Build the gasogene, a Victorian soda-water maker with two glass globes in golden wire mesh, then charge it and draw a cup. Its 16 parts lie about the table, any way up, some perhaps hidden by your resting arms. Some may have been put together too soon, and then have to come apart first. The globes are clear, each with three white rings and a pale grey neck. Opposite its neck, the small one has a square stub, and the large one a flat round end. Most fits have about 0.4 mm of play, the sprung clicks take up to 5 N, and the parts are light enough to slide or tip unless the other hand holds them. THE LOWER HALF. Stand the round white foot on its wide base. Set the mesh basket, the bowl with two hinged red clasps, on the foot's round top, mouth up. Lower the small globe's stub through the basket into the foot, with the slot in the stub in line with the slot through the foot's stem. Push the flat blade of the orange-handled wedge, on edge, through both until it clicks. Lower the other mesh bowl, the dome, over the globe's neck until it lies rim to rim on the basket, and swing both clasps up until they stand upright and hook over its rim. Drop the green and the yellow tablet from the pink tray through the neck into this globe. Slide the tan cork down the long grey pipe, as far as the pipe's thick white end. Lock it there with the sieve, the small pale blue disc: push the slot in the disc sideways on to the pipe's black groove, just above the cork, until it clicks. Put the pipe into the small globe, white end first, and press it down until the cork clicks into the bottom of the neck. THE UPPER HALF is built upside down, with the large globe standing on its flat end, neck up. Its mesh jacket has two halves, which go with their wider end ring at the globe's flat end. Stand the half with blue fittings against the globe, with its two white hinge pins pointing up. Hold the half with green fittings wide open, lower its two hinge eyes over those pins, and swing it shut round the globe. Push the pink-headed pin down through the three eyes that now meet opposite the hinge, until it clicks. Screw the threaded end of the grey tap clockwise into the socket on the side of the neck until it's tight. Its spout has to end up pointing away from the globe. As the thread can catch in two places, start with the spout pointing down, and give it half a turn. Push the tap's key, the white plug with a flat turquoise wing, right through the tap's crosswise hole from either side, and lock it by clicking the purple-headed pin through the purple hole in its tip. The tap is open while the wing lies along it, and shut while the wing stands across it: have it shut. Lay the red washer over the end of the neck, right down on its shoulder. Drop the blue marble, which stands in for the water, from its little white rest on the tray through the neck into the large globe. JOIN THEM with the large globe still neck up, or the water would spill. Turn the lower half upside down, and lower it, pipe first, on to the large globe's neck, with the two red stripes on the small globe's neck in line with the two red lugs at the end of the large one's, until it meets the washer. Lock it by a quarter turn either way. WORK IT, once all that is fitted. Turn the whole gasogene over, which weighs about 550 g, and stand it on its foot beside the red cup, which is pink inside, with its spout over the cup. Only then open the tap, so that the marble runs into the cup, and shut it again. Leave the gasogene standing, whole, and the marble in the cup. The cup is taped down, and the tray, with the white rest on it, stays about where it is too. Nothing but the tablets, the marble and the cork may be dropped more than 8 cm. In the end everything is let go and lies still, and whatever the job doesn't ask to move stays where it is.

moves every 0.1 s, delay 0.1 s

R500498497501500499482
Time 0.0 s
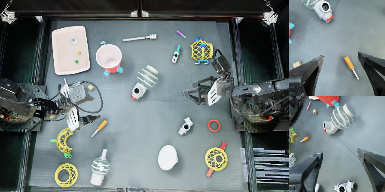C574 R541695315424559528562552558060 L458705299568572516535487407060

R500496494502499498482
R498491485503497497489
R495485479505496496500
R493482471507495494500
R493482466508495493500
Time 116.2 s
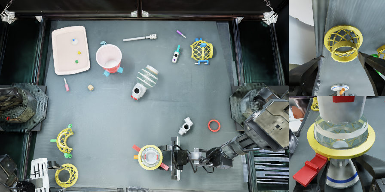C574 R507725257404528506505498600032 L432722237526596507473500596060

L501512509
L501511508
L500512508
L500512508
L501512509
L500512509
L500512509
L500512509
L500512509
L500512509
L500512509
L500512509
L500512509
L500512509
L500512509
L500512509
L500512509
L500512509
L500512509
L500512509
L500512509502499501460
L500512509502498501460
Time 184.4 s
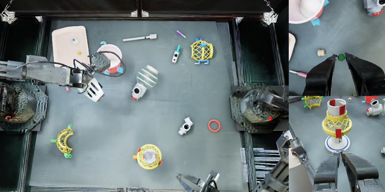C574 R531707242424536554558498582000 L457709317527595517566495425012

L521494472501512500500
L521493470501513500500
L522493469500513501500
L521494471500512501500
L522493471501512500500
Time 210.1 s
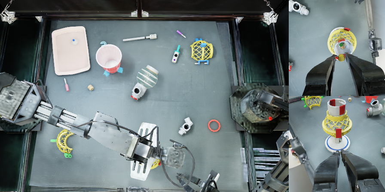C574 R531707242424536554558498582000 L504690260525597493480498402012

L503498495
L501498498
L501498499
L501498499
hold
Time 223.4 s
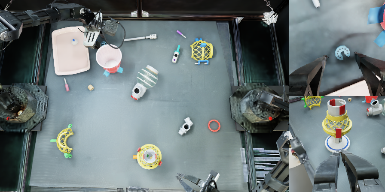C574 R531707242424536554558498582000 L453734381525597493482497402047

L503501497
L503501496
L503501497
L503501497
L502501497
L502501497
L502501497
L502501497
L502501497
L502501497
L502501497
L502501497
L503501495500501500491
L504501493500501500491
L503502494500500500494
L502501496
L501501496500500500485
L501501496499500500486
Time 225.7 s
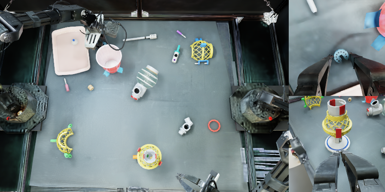C574 R531707242424536554558498582000 L455734379525596493481498402027

L500501500500500500489
L499501500500500501490
hold
hold
hold
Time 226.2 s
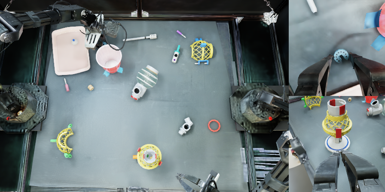C574 R531707242424536554558498582000 L455734379525597493482498402026

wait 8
L500495500
L499489500
L500479500
L501469502
L503465505502500498490
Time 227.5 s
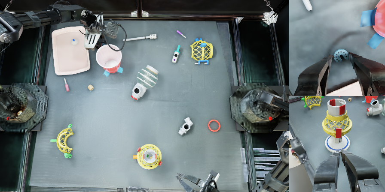C574 R531707242424536554558498582000 L453733377522597490481495402026

L504465507503500497490
L504474507503500497490
L503480508503499497490
L503484508503499497490
L504485507503499497490
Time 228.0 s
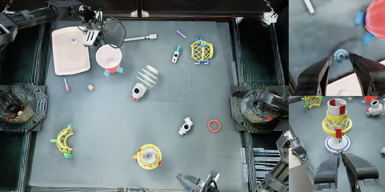C574 R531707242424536554558498582000 L453727377522597490481494402026

L504486507503499497490
L503486508503499497490
L503489506
L501494504
L500497503
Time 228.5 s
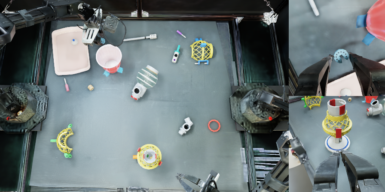C574 R531707242424536554558498582000 L455724378525597492481497402026

L499499502
hold
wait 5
L507497501500499500490
L512494502501498499490
L524490503502495499490
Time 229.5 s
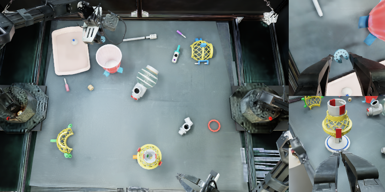C574 R531707242424536554558498582000 L456722380526596494484498401026

L533488504502493498490
L530493501502496499490
L531497498501495500490
L536497498500493500490
L535498498500494500490
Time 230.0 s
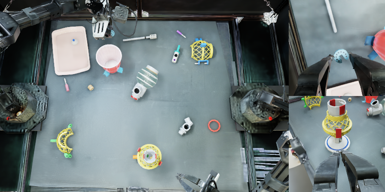C574 R531707242424536554558498582000 L467715383529596500495502400026

L536501494500493500490
L539504492500491500490
L536505492499492500490
L537507488499493501490
L538509486499491501490
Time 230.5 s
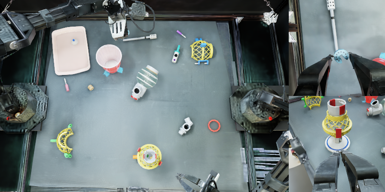C574 R531707242424536554558498582000 L483713381531595505511501401026

L534510486499492501490
L534515482499492502490
L533519480498491502490
L529518481498492502490
L526522480498493503490
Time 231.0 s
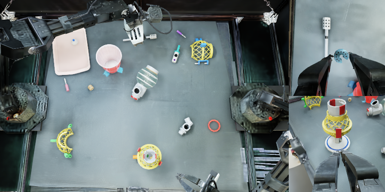C574 R531707242424536554558498582000 L497717375529595507527498404026

L523525481499494503490
L518524483499495503490
L513523487500498502490
L508522491500499502490
L505521494
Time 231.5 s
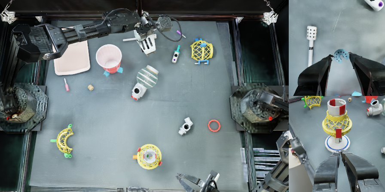C574 R531707242424536554558498582000 L504726369526596507535497406026

L504518495
L504513495
L502512495
L502513495
L501515495
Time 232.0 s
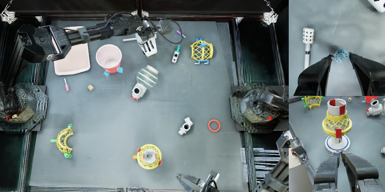C574 R531707242424536554558498582000 L505729370526596507536497407026

L500517495
L499515494
L498514494
L498513494
L498513494
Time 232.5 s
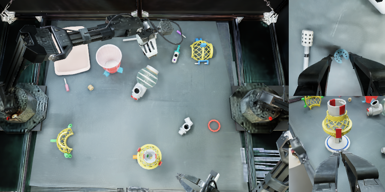C574 R531707242424536554558498582000 L505731370527596508536498407026

L498511494
L498510494
L498510494
L498510494
L499507495
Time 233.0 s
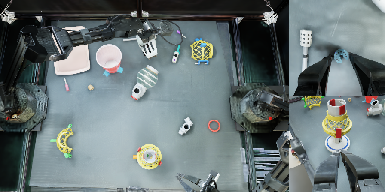C574 R531707242424536554558498582000 L505732369526596508536498407026

L499504497
L499502498
hold
hold
hold
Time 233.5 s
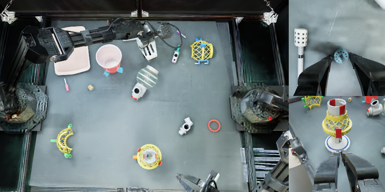C574 R531707242424536554558498582000 L505734368525597507535498406026

hold
L500500500500499500518
L500499500500500500518
L500499500500500500512
hold
L500496500
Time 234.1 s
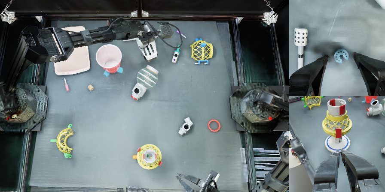C574 R531707242424536554558498582000 L505734368525597507536498407043

L499492500
L496480499
L494469498
L494462499
L494461499
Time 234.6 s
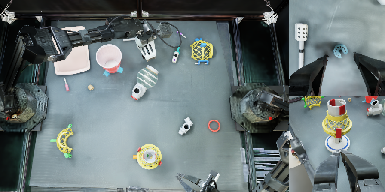C574 R531707242424536554558498582000 L503730367523597506536498407043

L497471500
L499482501
L500488501
L500489501
L500489501
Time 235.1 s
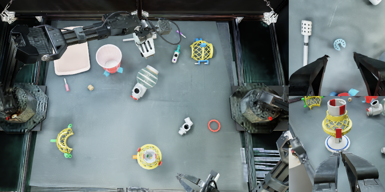C574 R531707242424536554558498582000 L502725367523597506536498407043

L501489502
L501491502
L500496501
L501497501
L501498500
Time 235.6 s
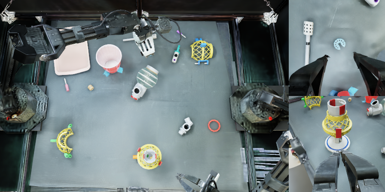C574 R531707242424536554558498582000 L502722367525597507536498407043

L500499500
hold
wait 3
R499499506500499498538 L496494498
R498498512499499497538 L493487496500498500500
R496495527498497494528 L483474491499496501500
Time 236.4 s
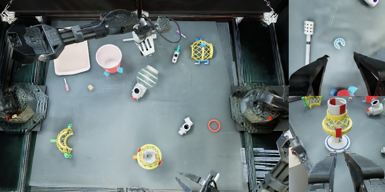C574 R531708242424537553556497583030 L501720367525597507536498407043

R494493539497497491508 L476464485499495501500
R492492547497496489500 L469458479499494502500
R492494551497496489500 L465458475499493502500
R493494554497495488500 L459464471498492503500
R494496556496494487500 L454471469498492503500
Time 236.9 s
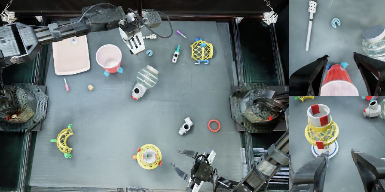C574 R528705261427551546549492587037 L488702357523597508545497411043

R493498561496494486500 L450482467498491504500
R493500565495493485500 L448491465498491504500
R493502569495493484500 L449502465498491504500
R494504572494494483500 L451510467498491504500
R494506573494494482500 L455520471498492505500
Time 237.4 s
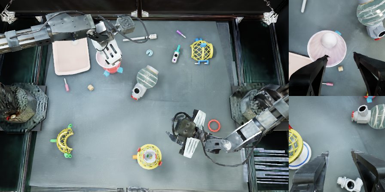C574 R524703290437569535535485593037 L466695342519598508558496418043

R493506573493494482500 L459527474498492505500
R493507571492495483500 L474523484499495504500
R489503568490496486500 L488515493500498503500
R487503563490497487500 L484524490499497503500
R487504559491498488500 L474535483499495504500
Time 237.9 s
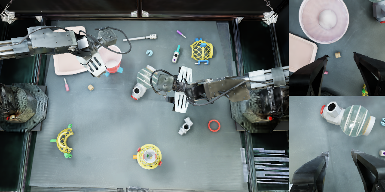C574 R522706322456586524516481597037 L455700334516598509564496423043

R487504553492498489500 L469546480498494504500
R488503548493498490500 L468551479498495504500
R489503546494498491500 L474545484499496504500
R489504545495498492500 L480537488499497504500
R490505546495498492500 L488524493499499504500
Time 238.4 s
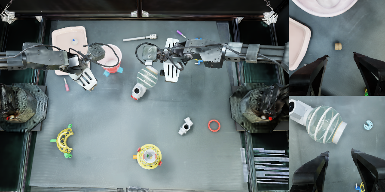C574 R519708342471594516506485599037 L445714326515599508569496428043

R490505547495498491500 L493515497499499504500
R490506552496497490500 L495511499500500504500
R489508556496496489500 L496510499500500504500
R489509560496495489500 L496510498499500504500
R490511562496495488500 L496510499499500504500
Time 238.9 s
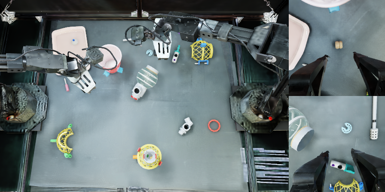C574 R515712366490599508494491599037 L443717325514599508570496428043

R491510558496496489500 L497509499499500503500
R492508552497496491500 L497506499
R494505539498497494500 L499503500
R494502528499498496500 L499502500
R494498516
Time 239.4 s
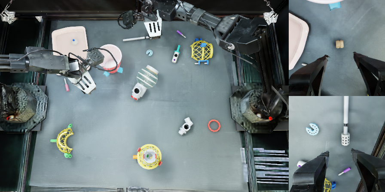C574 R513718384506600504487497599037 L442719325512599508570497428043

R495496509
R496495505
R496495504500500503500
R497495504500500503500
R498496504
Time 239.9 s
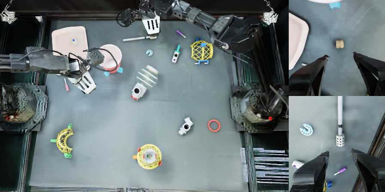C574 R512718387507600504486497599037 L442719325512599508570497428043

R498497503
R498497502
hold
hold
hold
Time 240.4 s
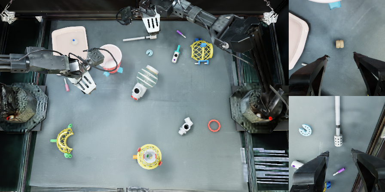C574 R511717388506600504486497599037 L442719325512599507570497428043

hold
R500503499
R501507499
R501515500
R503523498
R505527498
R505526497
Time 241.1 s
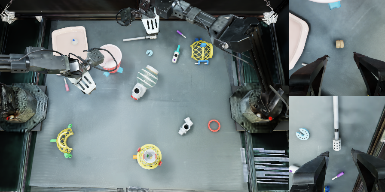C574 R510721388504600505486496599037 L442719325512599507570497428043

R505521497
R505519498
R505517497
R505516497
R505513498
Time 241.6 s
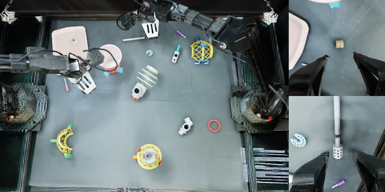C574 R510727388504600505486496599037 L442719325512599507570497428043

R506513498
R505514497
R505512497
R505510497
R505510497
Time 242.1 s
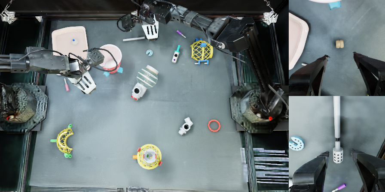C574 R511730388504600505486496599037 L442719325512599507570497428043

R506509497
R505507497
R505507497
R505506497
R505506497
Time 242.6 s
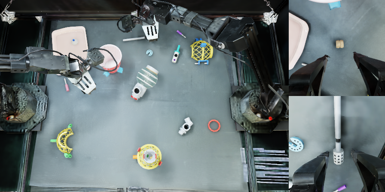C574 R511731388504600505486496599037 L442719325512599507570497428043

R504505498
R503503499
R502502500
R501502500
R501502500
R501502499
R501502499
hold
R501501500500501500463
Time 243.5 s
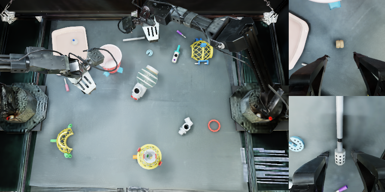C574 R511732388505600504486497599037 L442719325512599507570497428043

R501501500500501500463
R501500501500500500476
R501501501500500500483
R500501502500500500483
R500501502500500500484
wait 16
R501495501
R501488501
R500479501
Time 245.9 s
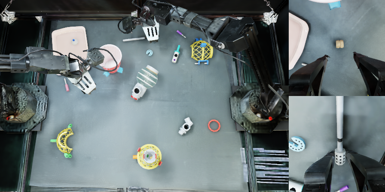C574 R512732387506600503487498599017 L442719325512599507570497428043

R498469502
R495465503502500502490
R493463504503499503490
R492467505503499504490
R492474505503499504490
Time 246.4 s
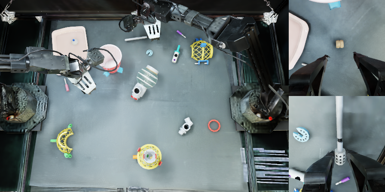C574 R514727386509600501487501599017 L442719325512599507570497428043

R492478504503500504490
R492479504503500504490
R492480504503499505490
R492480505503499505490
R493484504503499503490
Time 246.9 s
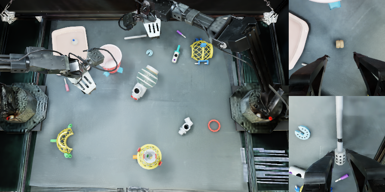C574 R513724387508600502487500599017 L442719325512599507570497428043

R496491502
R498496500
R499498499
hold
hold
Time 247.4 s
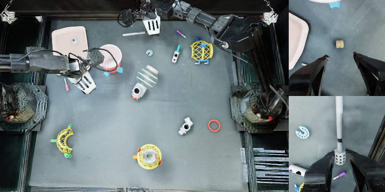C574 R512721388506600504487497599017 L442719325512599507570497428043

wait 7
R494498500502500503490 L500500500501504501500
R488495501504501506490 L500499500501509501500
R474487501509501513490 L500499500502520502500
R463483500512501518490 L501499499502527502500
R451475495516501525490 L501499499503533502500
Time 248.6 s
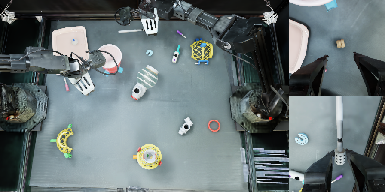C574 R506717389495599512488488599017 L442719326511599507557500418043

R446470490517501529490 L501498498504536503500
R446467480516501533490 L502498498504537503500
R449466474514500535490 L501498497504537503500
R458467464511499535490 L501498498504537503500
R466469457509498535490 L501498498504537503500
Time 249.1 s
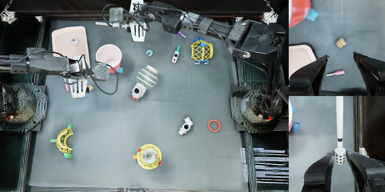C574 R484702381451581534501462593017 L442719328510599507503507400043

R480465433505496542490 L501498497503538503500
R493474443501495534490 L501498497502524502500
R500471434499495537490 L500498497502523502500
R503481448497495529490 L500498497501516501500
R513485446496492527490 L500497497502521501500
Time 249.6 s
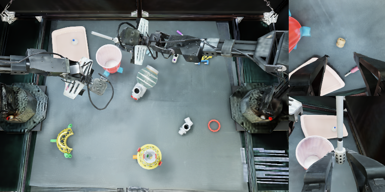C574 R478685354412535533519463591017 L443719329508599507455510411043

R522491442494490525490 L500497497503527501500
R533499439491490524490 L500498497502525501500
R539507440490490521490 L500498497502519501500
R543521445488490515490 L500498498501510500500
R546532449487490511490 L500498497500504500500
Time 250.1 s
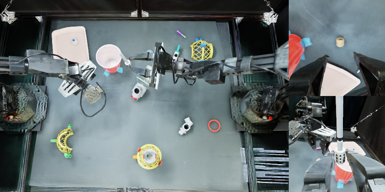C574 R492681329401504516515480597017 L444718330508599508430511430043

R545543457486491505490 L500498497
R542550463486492500490 L501498497
R533549474489494497490 L501498497
R525543482492495495490 L501498497
R515531490495498495490 L501498498
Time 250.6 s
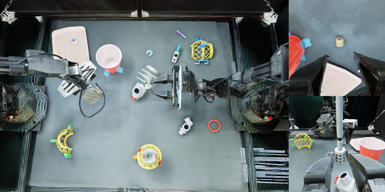C574 R506693315400498505505496600017 L444718329508599507429511430043

R509524496497499495490
R506520498498500495490
R506520499498500495490
R505519499498500495490
R505519499498500495490
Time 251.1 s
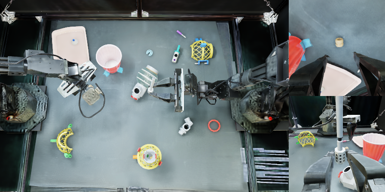C574 R507696314400499504504497600017 L444718329508599507429511430043

R504513499498500497490
R503508500
R501504500
R501502500
hold
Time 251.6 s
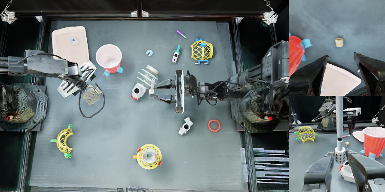C574 R508699313400502504504499600017 L444718329508599507429511430043

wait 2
L501504500
L501507500
L501515501
L500523502
L498527501501499502500
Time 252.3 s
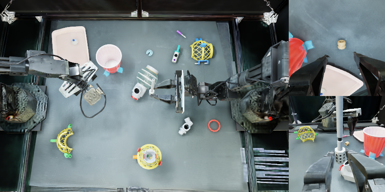C574 R508699313400502504504499600017 L446720329510599507429512431043

L497526502
L496520502
L496517501
L496516501
L495515500
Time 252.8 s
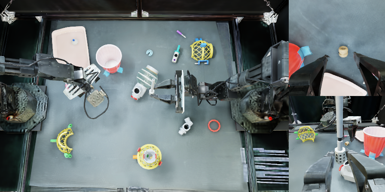C574 R508699313400502504504499600017 L447727330510599509429513431043

L495512500
L494512500
L495512501
L495511501
L494510500
